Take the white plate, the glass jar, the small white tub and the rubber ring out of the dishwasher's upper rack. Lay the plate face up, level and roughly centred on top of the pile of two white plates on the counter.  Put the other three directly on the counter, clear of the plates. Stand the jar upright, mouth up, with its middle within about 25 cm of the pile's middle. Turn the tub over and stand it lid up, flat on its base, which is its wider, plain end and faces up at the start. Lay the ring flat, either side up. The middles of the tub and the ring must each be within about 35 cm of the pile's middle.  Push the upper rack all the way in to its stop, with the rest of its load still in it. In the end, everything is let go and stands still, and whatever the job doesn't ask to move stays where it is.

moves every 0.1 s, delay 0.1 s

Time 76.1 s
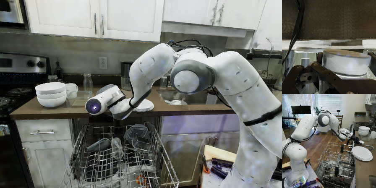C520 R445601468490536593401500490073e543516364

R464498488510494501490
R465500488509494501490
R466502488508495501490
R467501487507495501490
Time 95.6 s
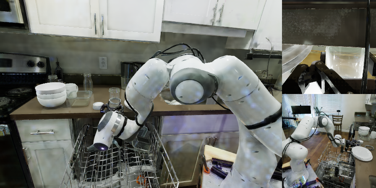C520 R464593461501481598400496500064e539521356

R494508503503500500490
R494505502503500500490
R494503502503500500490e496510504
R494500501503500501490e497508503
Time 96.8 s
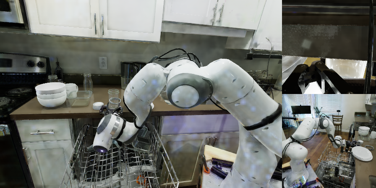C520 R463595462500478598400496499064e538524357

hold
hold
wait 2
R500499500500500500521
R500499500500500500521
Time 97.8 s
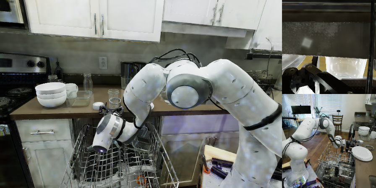C520 R463594462500477597400495499085e538525357

R501503500
R501503500
R501503500
R501503500
R501503500
R501503500
R501503485
R502503470
R502502466
R504498458
R507495454
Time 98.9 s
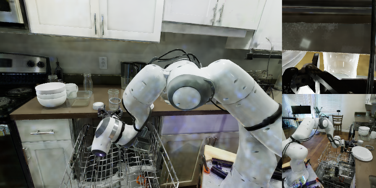C520 R461597454498478598400496497084e538524354

R509493461
R511493459499502499500
R513494458
R515495459498502498500
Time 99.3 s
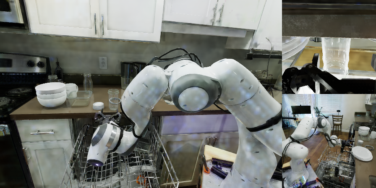C520 R461597442498478598400496497084e538523349

R518498457496501496500
R521501455494501493500
R523502454493500491500
R521498464494501492500
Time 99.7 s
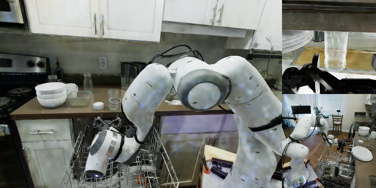C520 R463600429495483598400500495084e540519344

R522498464494501492500
R523499463494501491500
R523502459493500490500
R520500465494500492500
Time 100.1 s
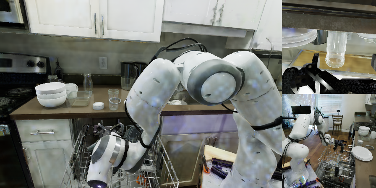C520 R467603418493489599400507493084e543514341

R520500464494500491500
R520501463493500491500
R521503459492500490500
R518501467494500491500
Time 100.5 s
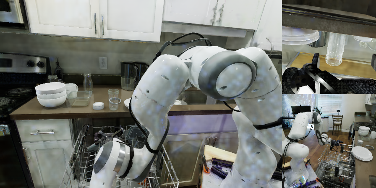C520 R470606407490496599401514491084e546511338

R518501465493499491500
R519503464493499490500
R520505460492499489500
R517503467493499491500
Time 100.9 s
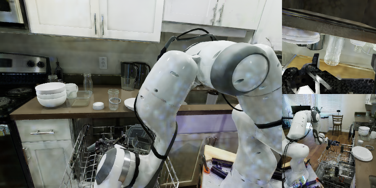C520 R474609396488502599403521488084e548508335

R517503466492499491500
R517504465492499491500
R518506460491499490500
R515503467493499492500
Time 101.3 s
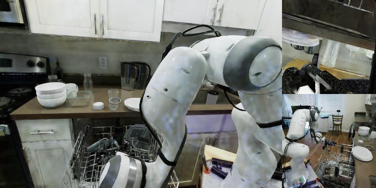C520 R478612385486510599405527484084e551505333

R515504466493499491500
R516507465493499491500
R517509461492499490500
R515506468493500492500
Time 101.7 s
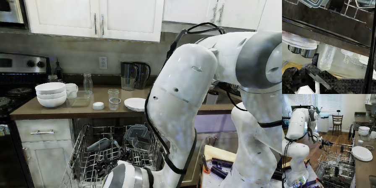C520 R481616373485517597407532480084e552504331

R514507467494500492500
R514509466494499492500
R515512462493499491500
R512509469494500492500
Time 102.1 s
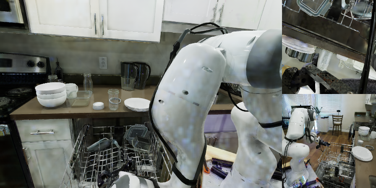C520 R485620363484523596410536476084e553504328

R512512468495500493500
R511516466495500493500
R511521462495500492500
R508518468496500493500
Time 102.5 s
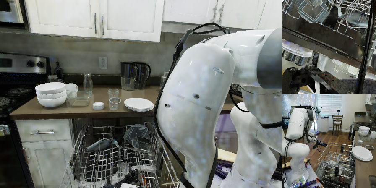C520 R488623353484528594412540473084e554504325

R507522468496501494500
R506525467496501494500
R506529463496501494500
R504525469497501494500
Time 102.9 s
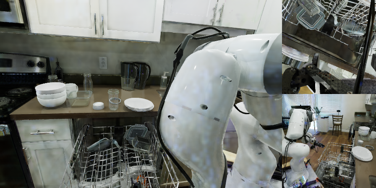C520 R491629343483532593414542470084e553507322

R504528468498502495500
R504530468498502495500
R504532467498502495500
R503528472499502495500
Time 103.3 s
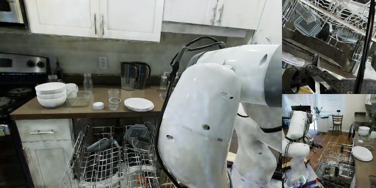C520 R493637334483536592416544467084e550512318

R502528484499502496500
R500526494500503497500
R499524501500503498500
R498522502500503498500
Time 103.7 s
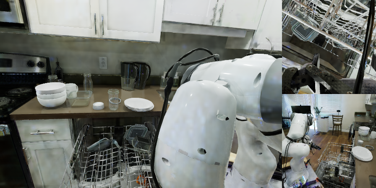C520 R494645330483537591418546467084e548518316

R497520503
R496517502
R495516502
R495514501
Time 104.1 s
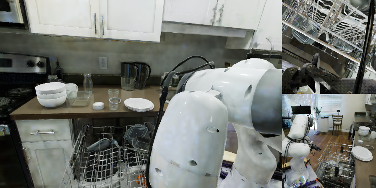C520 R494649331485537592418547468084e546521315

R495514501
R495514502
R495511501
R494508501
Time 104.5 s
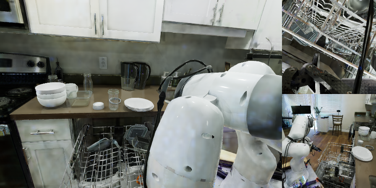C520 R494652332486537592418547468084e545523315

R494506500
R494505500
R495504500
R496503500
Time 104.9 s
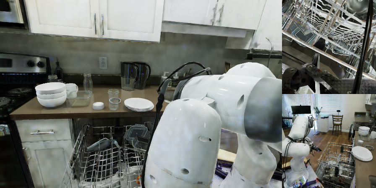C520 R493653332486537592417547469084e544524315

R498502500
hold
hold
hold
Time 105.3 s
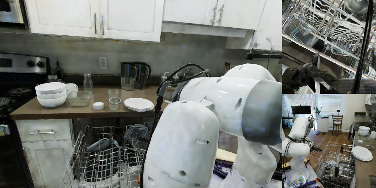C520 R493654332486537592417547469084e544525315

hold
R499499505500500500460
R499499510500500500460
R498499514500500500460
R499499516500500500460
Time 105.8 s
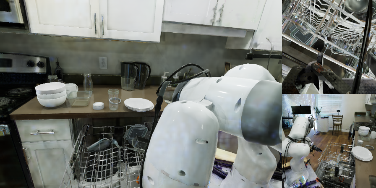C520 R492653333486537592417546469064e544525315

R501499516499500499460
R502499515499500499460
R503498513499500499460
R503497511499500499463
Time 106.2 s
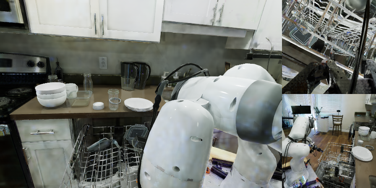C520 R491654337486537592417546469028e543525317

R504496510499500499472
R504496509499499499481
R504495509499499499490
R504495509
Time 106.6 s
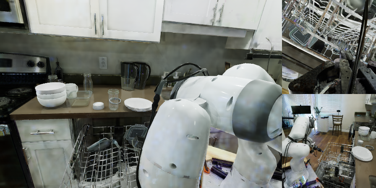C520 R490655339486537592417546469000e543525317

R504494510
R503494511
R503494513
R503494516
R502494521
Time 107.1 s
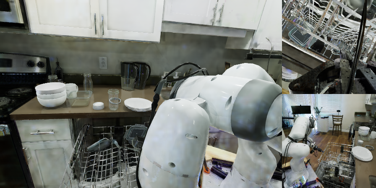C520 R490655339486537592417547468000e543525318

R501494526
R500494533
R499494538
R498494544
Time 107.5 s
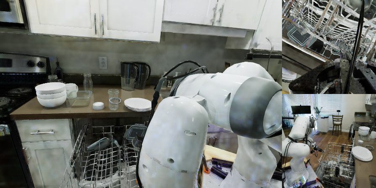C520 R490655342485537592418546468000e543524319

R498494549
R497494555
R497494559
R496494563
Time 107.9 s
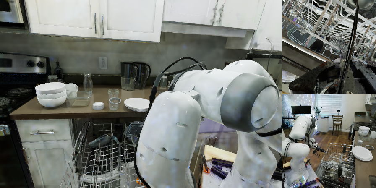C520 R488655353485537592418546467000e542523324

R496494566
R498494557
R499494557
R499494557
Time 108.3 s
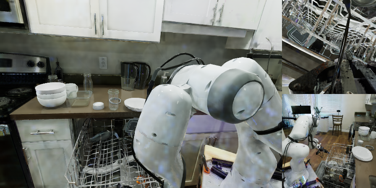C520 R485655367485537592418546468000e541521329

R499494553
R499494556
R498494558
R499494555
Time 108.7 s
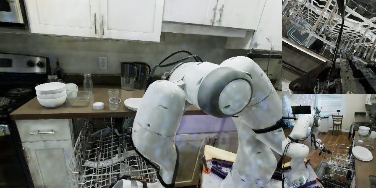C520 R483655379485537592418546467000e540521334

R499494558
R498494559
R499494555
R499494557
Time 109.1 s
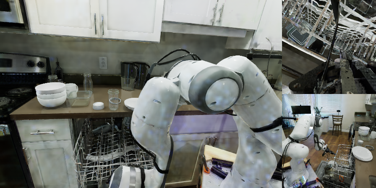C520 R481655392484537591418546467000e540520339

R498494558
R499494555
R498494558
R498495560
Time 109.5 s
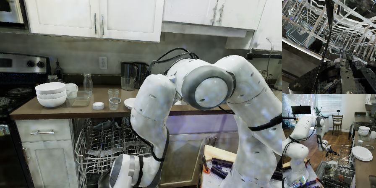C520 R480654404484538591417545466000e539520345

R498495557
R497496560
R497498560
R497498558502502498500
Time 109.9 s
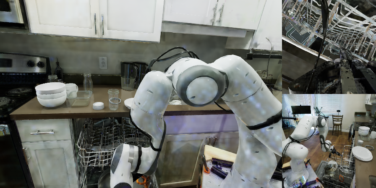C520 R478654416484539591417545466000e539521350

R496498561502502498500
R496498563502502498500
R497498560502502498500
R496498562502502498500
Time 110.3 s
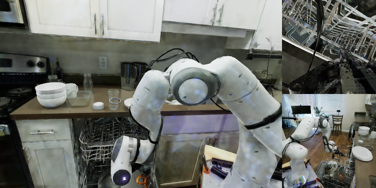C520 R476654429484539591417545466000e539522355

R496498564502502498500
R497498556502502498500
R497498556502502498500
R497498555503502498500
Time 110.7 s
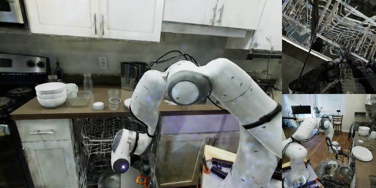C520 R474654441484539591417545466000e538525361

R499498545503501498500
R499498544502501498500
R500498542
R501499536
